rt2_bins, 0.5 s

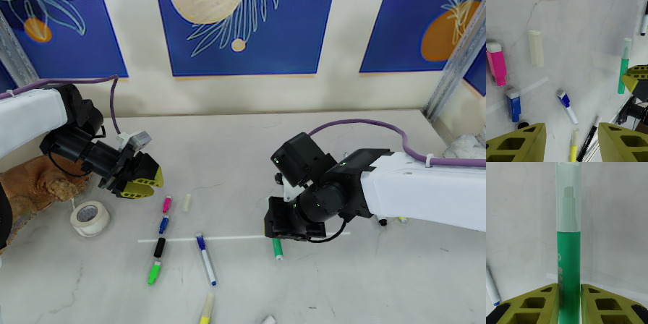R 322 -39 55, 22 33 -92, 5 -94 -33, 14. L 406 205 105, -10 -74 -66, -5 -66 75, 35. Camera 40 38 560, 68 -3 -73, -4 -100 0

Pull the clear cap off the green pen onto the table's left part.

0 120 114 133 180 136 100 255 123 28 134 83 135 128 145
